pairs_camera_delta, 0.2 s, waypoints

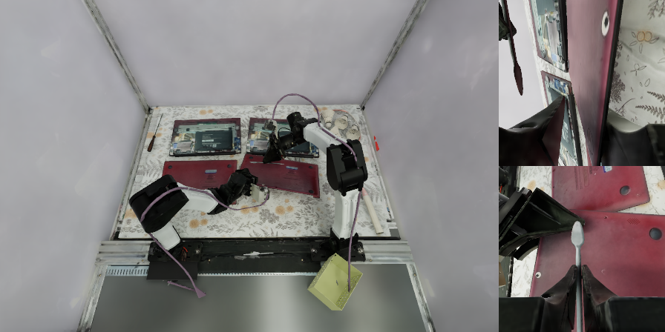R 64 -27 1003, -90 36 25, 4 -51 86, 5. L -10 35 1033, 53 -36 76, -6 89 46, 31. Camera 982, -2 -50 -86

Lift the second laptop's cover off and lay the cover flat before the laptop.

R: position x=+1 y=+0 z=+0 rotation rx=-0.1 ry=+0.6 rz=+0.1 grip=-5 | L: position x=+8 y=-5 z=-21 rotation rx=+15.1 ry=+2.3 rz=-0.8 grip=-2
